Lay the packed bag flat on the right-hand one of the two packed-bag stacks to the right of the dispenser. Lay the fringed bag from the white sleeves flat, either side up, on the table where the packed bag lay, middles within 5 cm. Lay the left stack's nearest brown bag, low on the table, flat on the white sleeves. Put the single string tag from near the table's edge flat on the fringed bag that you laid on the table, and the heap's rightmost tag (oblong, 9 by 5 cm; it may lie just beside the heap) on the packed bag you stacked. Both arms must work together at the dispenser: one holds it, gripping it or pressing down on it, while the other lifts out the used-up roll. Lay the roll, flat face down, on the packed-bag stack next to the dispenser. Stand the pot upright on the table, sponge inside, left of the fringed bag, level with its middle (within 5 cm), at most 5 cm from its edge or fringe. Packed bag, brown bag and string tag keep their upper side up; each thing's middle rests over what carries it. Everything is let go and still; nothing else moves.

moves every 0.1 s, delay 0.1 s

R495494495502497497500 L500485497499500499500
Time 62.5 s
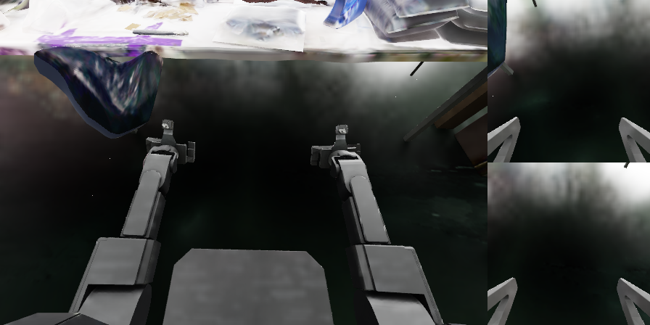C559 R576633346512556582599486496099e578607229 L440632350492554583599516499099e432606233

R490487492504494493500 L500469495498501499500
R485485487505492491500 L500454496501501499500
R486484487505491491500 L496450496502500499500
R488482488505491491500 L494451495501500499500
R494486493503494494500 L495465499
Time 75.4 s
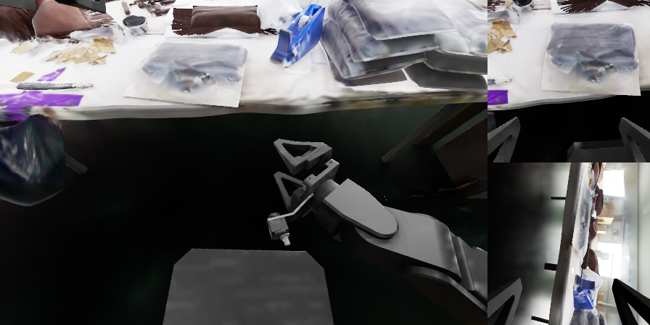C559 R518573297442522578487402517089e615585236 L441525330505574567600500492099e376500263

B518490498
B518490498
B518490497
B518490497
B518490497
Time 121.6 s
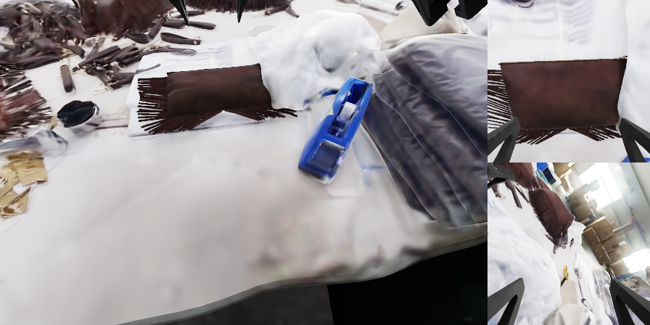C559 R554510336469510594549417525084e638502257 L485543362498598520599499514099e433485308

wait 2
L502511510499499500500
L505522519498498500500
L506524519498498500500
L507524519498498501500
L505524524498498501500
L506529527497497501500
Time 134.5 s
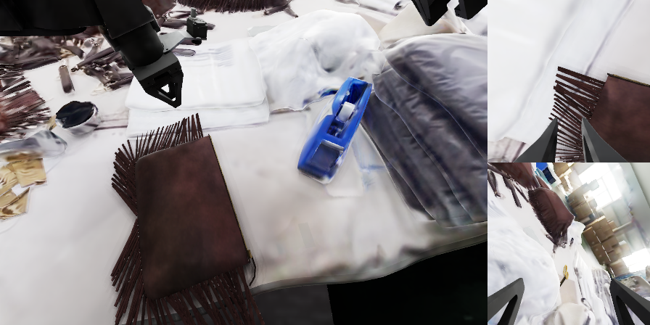C559 R554510336469510594549417525084e638502257 L465561328512599511563501422029e392494287

L484484523502488500512
L483488523500485499511
L485489521501487499506
L485485522502487499512
L483483524501485498511
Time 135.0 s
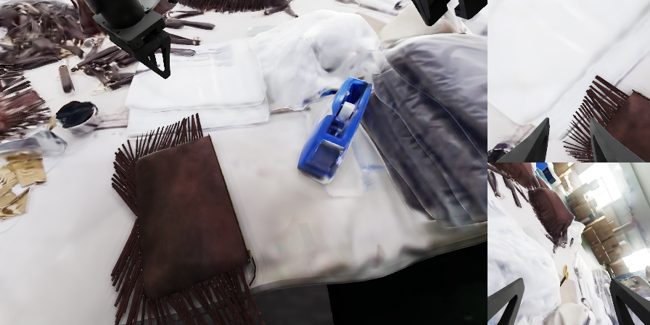C559 R554510336469510594549417525084e638502257 L458554339509598517578503438045e392490285

L487485521501488498506
L487484523502487498512e506488500
L486482525502485498511e508486501
L486484523502488501506
L491488522501489500512
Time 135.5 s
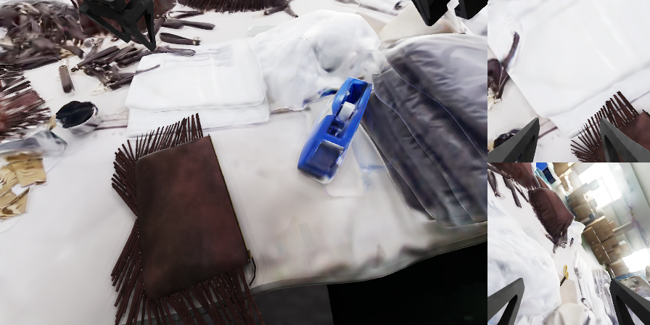C559 R554510336469510594549417525084e638502257 L448546351507597522592502460060e393486284

L492487524500487499512
L493486521501489499507
L492484523502489499512
L491483525502487499511e516487509
L495485523501489499506e517486509
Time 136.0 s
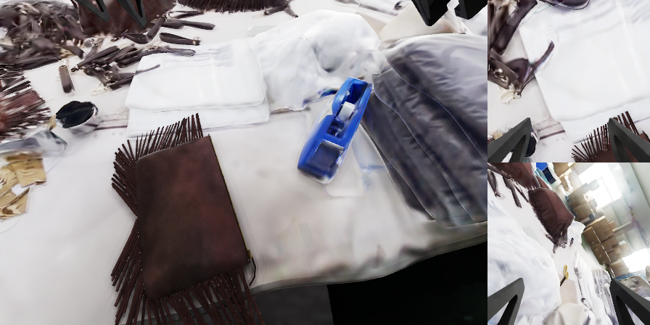C559 R554510336469510594549417525084e638502257 L441541361504597524598500482081e396484286

L493485521501490501512
L494489519501490500511
L495490518501491500506
L499491514500494499500
L503494509500497499500
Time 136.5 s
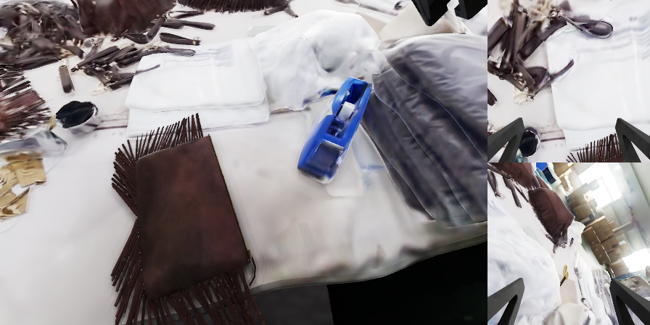C559 R554510336469510594549417525084e638502257 L435535370500596527600500499092e400480288

L503495508500497500508e512491505
L504495508500497500508e513490505
L502493509501497502505
L504495507500497500500
L504497507
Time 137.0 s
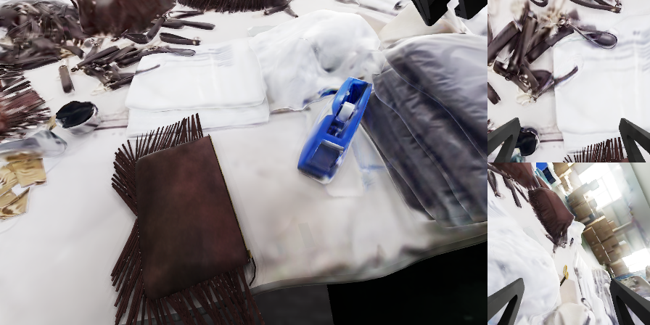C559 R554510336469510594549417525084e638502257 L433533373498596528600500506099e403478289

L505497507500498500500
L505497507500498500500
L506499504
L508501502
L509502501
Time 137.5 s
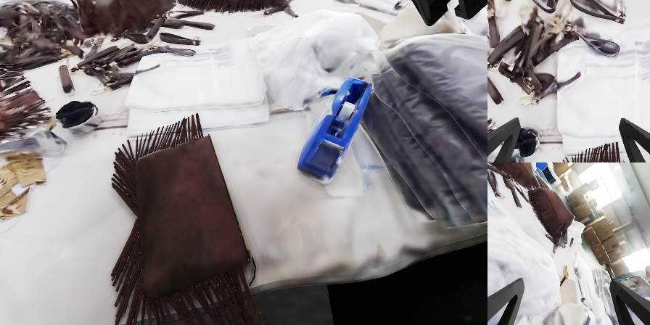C559 R554510336469510594549417525084e638502257 L431531375498596529600500510099e405478290

L509502501
L509502501
L509502501
L507501500
L504501500
hold
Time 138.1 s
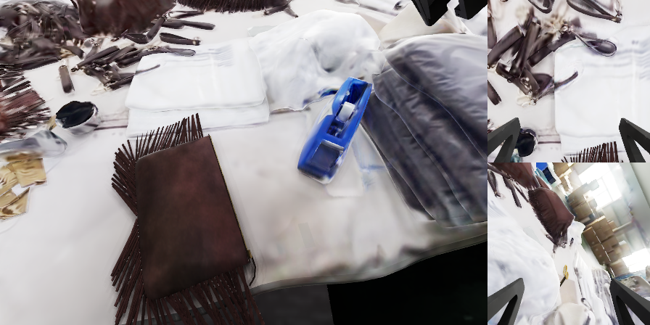C559 R554510336469510594549417525084e638502258 L433531375498596528600500509099e405477290

hold
B500506502
B499511504
B499516506
B498519506
B498521507
B499521507
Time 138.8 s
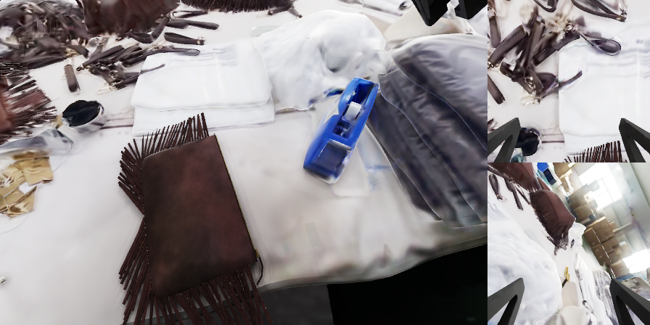C559 R550509336467510594549417526084e637501259 L430531373497596528599500510099e404477288

B499521507
B499520507
B499520507
B499520507
B499520507
